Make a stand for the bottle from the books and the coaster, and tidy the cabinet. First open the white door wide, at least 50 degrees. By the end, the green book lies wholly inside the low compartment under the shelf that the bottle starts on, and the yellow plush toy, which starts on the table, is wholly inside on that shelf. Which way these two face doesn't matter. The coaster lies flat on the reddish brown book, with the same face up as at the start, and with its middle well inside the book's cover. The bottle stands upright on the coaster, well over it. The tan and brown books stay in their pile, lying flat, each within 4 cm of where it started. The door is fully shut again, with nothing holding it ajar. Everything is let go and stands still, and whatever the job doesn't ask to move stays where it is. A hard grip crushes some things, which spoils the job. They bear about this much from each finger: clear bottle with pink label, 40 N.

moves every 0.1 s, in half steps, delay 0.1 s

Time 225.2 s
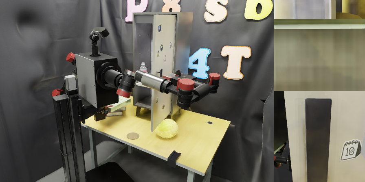C520 R547589555430493571571500570069e551587451 L450685641584501554499600500040e343659648

hold
L511496486500506500490e502500500
L536484452504522496490e506504506
L558472413510540494490e513506515
L561466389514550493490e515508519
L547470394514544493490e515506517
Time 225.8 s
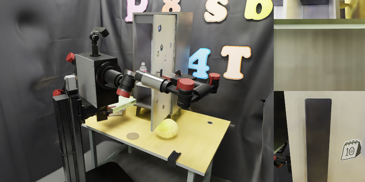C520 R547589555430493571571500570069e551587451 L460680624595495531503600506040e345660649

L525482429512528497490e510504510
L509492472506512498490e504502506
L502498496
hold
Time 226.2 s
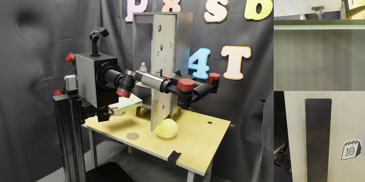C520 R547589555430493571571500570069e551587451 L463678615598492519506599510040e346661651

hold
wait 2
L510504502498502500490e506502506
L536514508498508500490e525508521
L569524517498516500490e550516540
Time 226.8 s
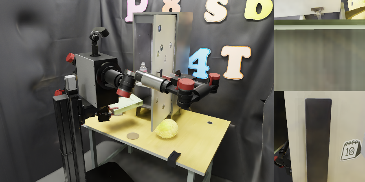C520 R547589555430493571571500570069e551587451 L466679616598493516506599509040e350662655

L601532531496520500490e575518560
L622532548496522500490e595514572
L637526562498522502490e604506581
L645516577498520504490e608494583
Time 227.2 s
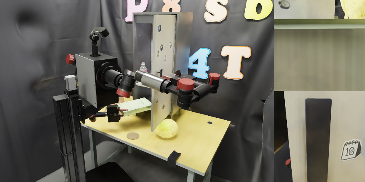C520 R547589555430493571571500570069e551587451 L490687625600494500506600504040e366663668

L642504585496516506490e606482581
L630488588496512508490e597474575
L610478583498508508490e581468566
L585478568498504506490e562472549
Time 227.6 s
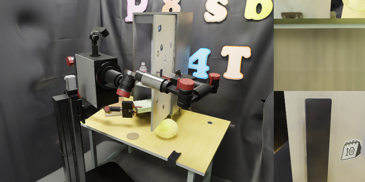C520 R547589555430493571571500570069e551587451 L514687640600499491501600500040e384660681

L550484540e537482528
L519490515e514492511
L504496504
hold
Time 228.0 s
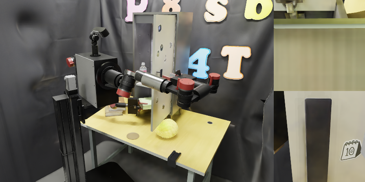C520 R547589555430493571571500570069e551587451 L523684647599501490499600499040e391657687

hold
hold
L499502512500508500490
L497504522500516500490
L497502530502518500490
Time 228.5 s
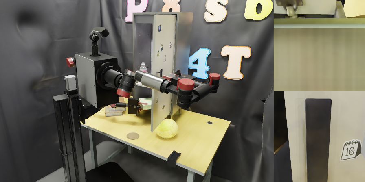C520 R547589555430493571571500570069e551587451 L523685649599501484498600498040e392654691

L495504532502518500490e508468544
L497500518502512498490e497488518
L497502518504512498490
L495504522502516500490
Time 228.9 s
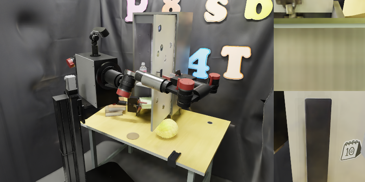C520 R547589555430493571571500570069e551587451 L522685653597501475498600498040e394649699

L497502530502516500490
L497502528502518498490
L497502518502512498490
L502506508
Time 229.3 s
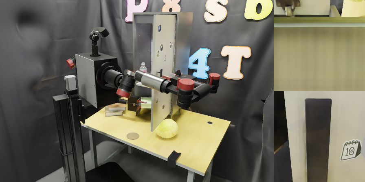C520 R547589555430493571571500570069e551587451 L521686658593501464498600499040e398643704

L502512502
L502516502
L502516502
L502508502
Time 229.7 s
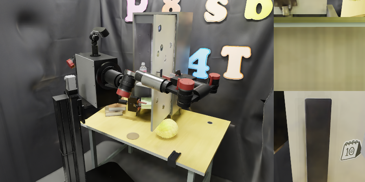C520 R547589555430493571571500570069e551587451 L521689659593500463500600500040e399643703

hold
L500502500498500502522
L500502500498500502522
L500502502498500502519
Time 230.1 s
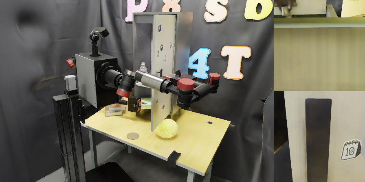C520 R547589555430493571571500570069e551587451 L522689659593501463500600501049e400643703

L500502502498500500506
L500500500e494506496
hold
hold
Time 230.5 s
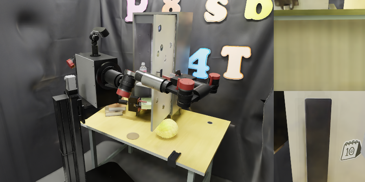C520 R547589555430493571571500570069e551587451 L522688659593500463501600501061e399644702

L492500490
L487498479
L485500477
L485502477
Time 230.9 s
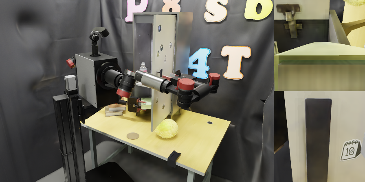C520 R547589555430493571571500570069e551587451 L520688656593499462501600500061e398645702

L489500483
L489498483
L487498481
L485500477
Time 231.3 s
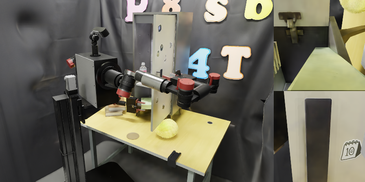C520 R547589555430493571571500570069e551587451 L518688652593499462501600500061e395647701

L485498477
L489498483
L498500494494484502460
L506500502490470504460
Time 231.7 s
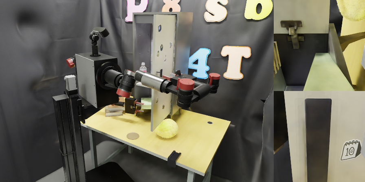C520 R547589555430493571571500570069e551587451 L516687649594499467500600499051e390651696

L504504500486468505460
L504504502486466503461
L504504500486466503473
L504504498484466505485
